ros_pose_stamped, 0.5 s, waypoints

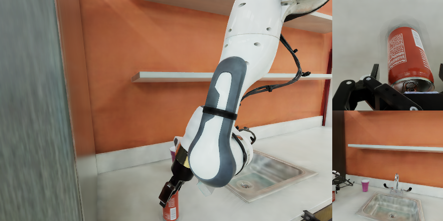R 414 272 70, 34 24 -91, -57 82 0, 87. Camera -47 463 438, 92 -38 -14, -39 -92 -3
pose: {position: {x: 0.4138, y: 0.2717, z: 0.0705}, orientation: {x: -0.291, y: 0.932, z: 0.066, w: 0.205}}
gripper: {position: 0.0871}

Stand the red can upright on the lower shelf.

pose: {position: {x: 0.4143, y: 0.2701, z: 0.0701}, orientation: {x: -0.288, y: 0.933, z: 0.064, w: 0.205}}
